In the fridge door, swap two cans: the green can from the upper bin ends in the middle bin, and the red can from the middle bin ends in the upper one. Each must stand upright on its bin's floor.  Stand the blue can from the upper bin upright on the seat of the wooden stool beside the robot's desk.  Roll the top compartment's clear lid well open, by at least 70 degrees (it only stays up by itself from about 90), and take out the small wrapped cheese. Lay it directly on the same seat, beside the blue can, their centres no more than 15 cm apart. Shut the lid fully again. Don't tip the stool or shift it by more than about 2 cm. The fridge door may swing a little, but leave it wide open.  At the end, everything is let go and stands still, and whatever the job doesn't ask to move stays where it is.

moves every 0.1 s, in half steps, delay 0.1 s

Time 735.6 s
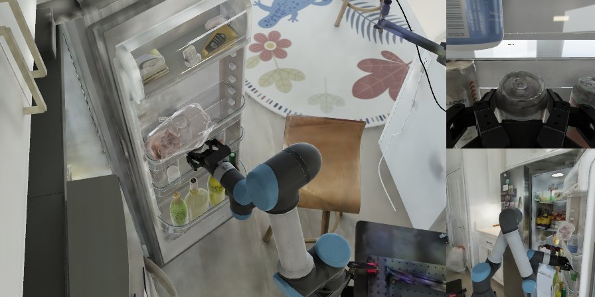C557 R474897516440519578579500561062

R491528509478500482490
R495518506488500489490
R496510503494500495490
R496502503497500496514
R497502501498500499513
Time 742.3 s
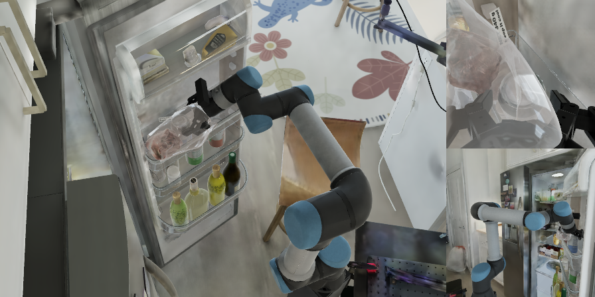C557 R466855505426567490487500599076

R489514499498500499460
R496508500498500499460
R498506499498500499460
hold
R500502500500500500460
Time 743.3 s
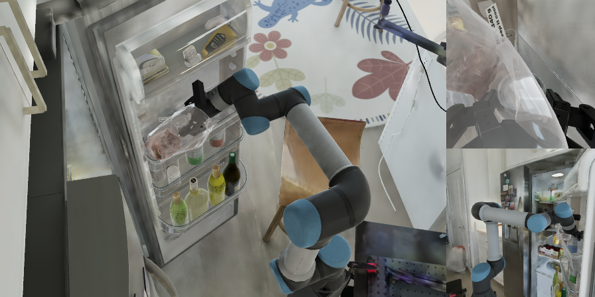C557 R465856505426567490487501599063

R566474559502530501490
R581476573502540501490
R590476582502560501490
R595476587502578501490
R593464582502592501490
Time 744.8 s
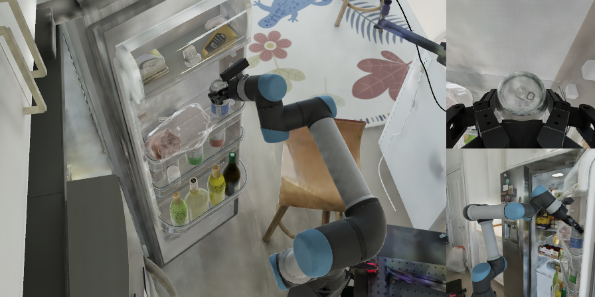C557 R499833524449568553572500569063

R654488420502542501490
R633494429502536501490
R610496440502530501490
R576498458502520501490
R548496473500512500490
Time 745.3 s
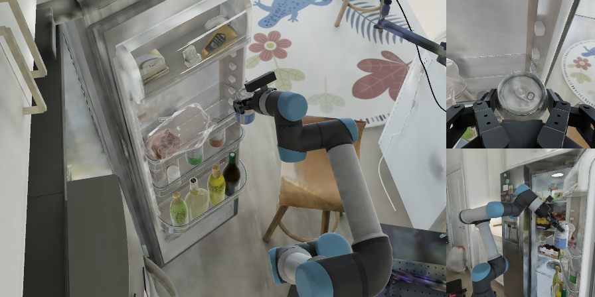C557 R519832513460567563585500553063

R526496484500506500490
R514496491
R507496495
R504496497
R503496499
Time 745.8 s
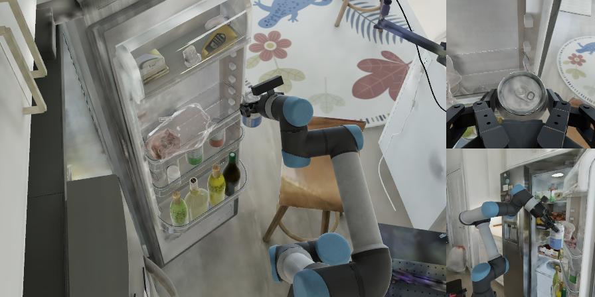C557 R523832511463567564587501550063

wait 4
R515514506500506500490
R531526514500512500490
R563552526500522500490
R589574537500532500490
R619598548500542500490
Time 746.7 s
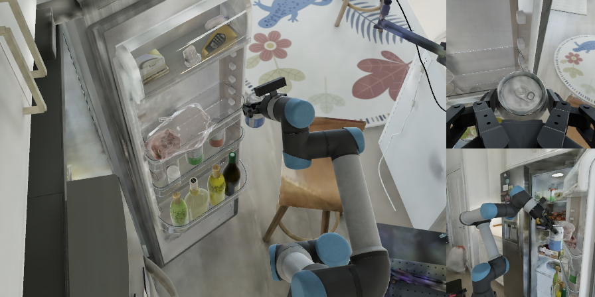C557 R527834512466567566589500546063

R640616556500548500490
R652630558500554500490
R660640560501556498490
R659648557501558498490
R658656556501558498490
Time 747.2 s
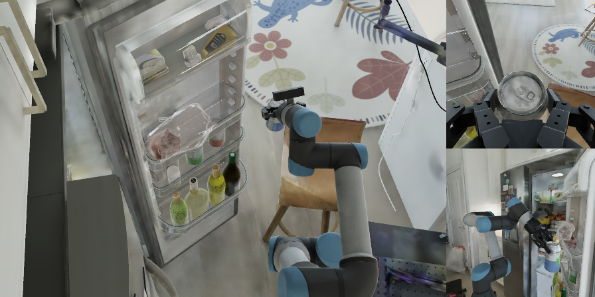C557 R547851521483567572597500523063

R653662552502556501490
R649668547502556501490
R643676542500554500490
R636680538500554500490
R629686533500552500490
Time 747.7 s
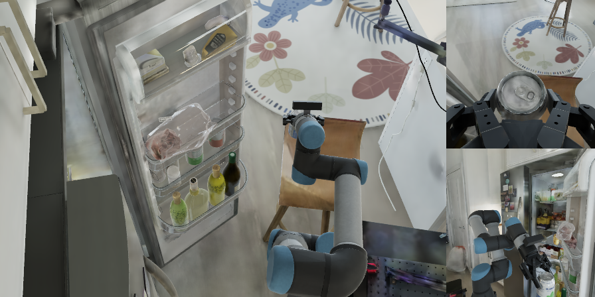C557 R570876529504567574600500494063

R624690530500552500490
R620694526500550500490
R618694525500550500490
R616696524500550500490
R614696523500550500490
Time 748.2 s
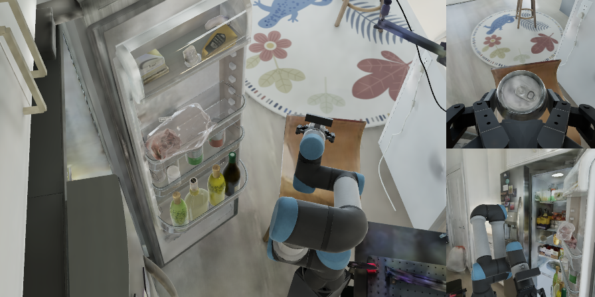C557 R588904534524567570595500468063

R610696523500546500490
R604696525500544500490
R592690527500536500490
R580684528500530500490
R568676533500522500490
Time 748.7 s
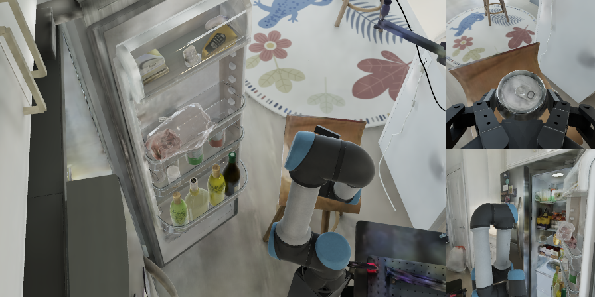C557 R604933539539567563585500447063

R558672536500514500490
R549668541500510500490
R543666543
R536648539
R530630533
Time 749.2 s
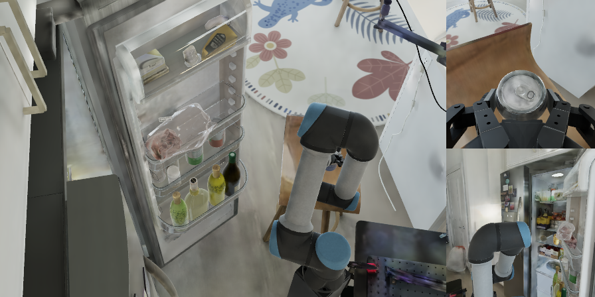C557 R613958544544567560581500441063

R521602524
R513578518
R508560511
R505548507
R503542504
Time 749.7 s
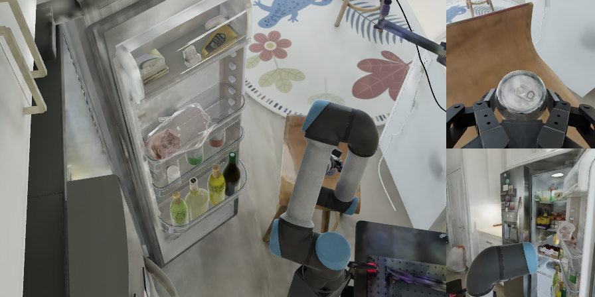C557 R616973548544567559580500441063

R502538501
R502530501
R500520500
R500512500500500500522
R500506500500500500522
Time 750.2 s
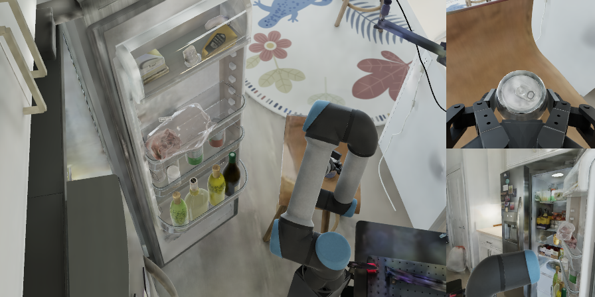C557 R616978548544567559580500440063

R500504500500500500522
R500504500500500500522
R500504500500500500518
hold
hold
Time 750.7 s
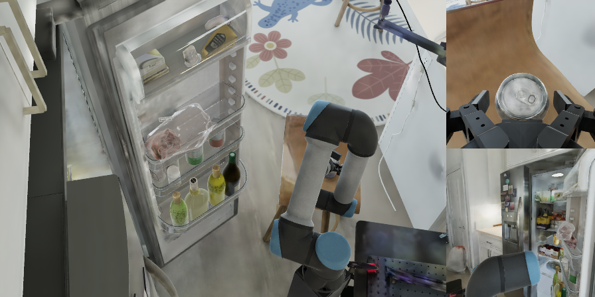C557 R616979548544567559580500441084

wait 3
R492482489
R483466476
R471442460
R460422450500498500500
R451402448503492499500
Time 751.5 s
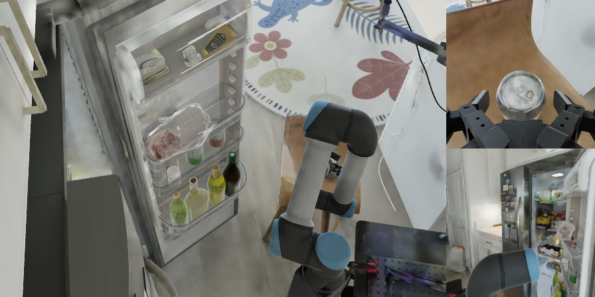C557 R615976546544567559580500441085

R443390448503486499500
R429364454505474498500
R418342462508462497500
R406322468509454496500
R398310470511446497500
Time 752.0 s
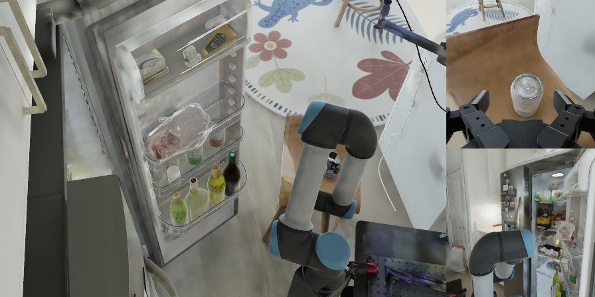C557 R606958539539566565586501448085

R388306469513442496500
R378308466513438496500
R364316462517436498500
R353326458519434498500
R340338453521434499500
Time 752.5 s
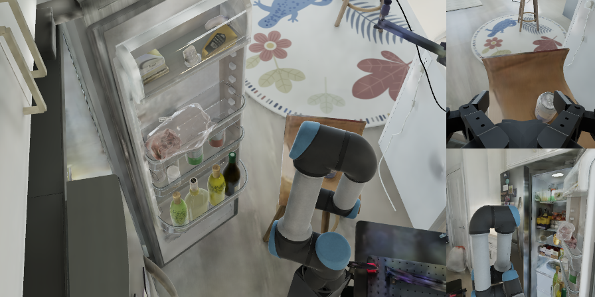C557 R589929536518560578597501476085

R327350451522432500500
R315366448524432501500
R306378445526430502500
R300388442527430505500
R295394439527430505500
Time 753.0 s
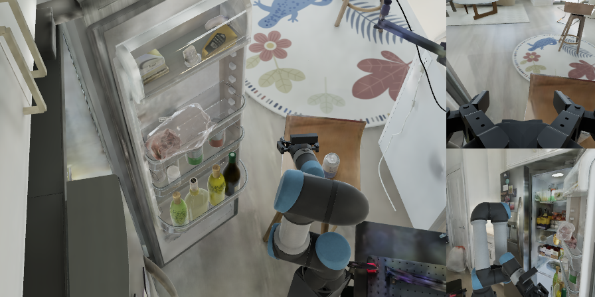C557 R564907529489550586599502512085

R295408444524434506491
R297420449524438506491
R306442461521446504491
R315458470516452504490
R328480481512458504500
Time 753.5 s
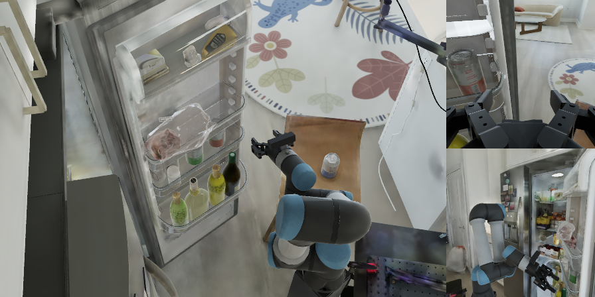C557 R534894522459539583590501544076

R335496489507464504500
R361504496505472503500
R384510499504478502500
R420508499502486501500
R449506498502492501500
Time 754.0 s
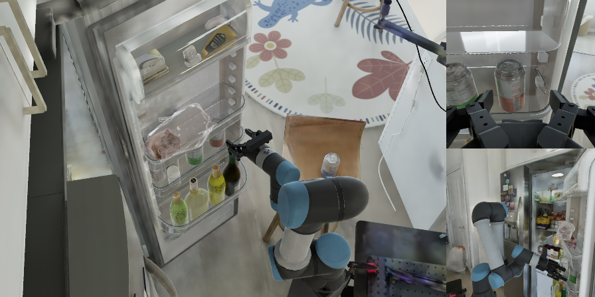C557 R511893521445535576581500559075

R471502499
R486500497
R494500499
hold
hold
